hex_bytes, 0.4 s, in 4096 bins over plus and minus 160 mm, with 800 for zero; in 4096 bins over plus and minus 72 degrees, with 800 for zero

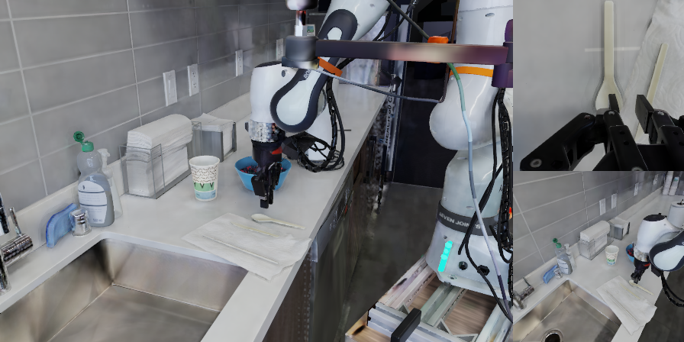R 23 490 1014, -1 100 -1, -42 -1 -91, 25. Camera 555, 0 37 93, 100 1 0

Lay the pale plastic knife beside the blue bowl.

6E49C68417FE7FE892B9C
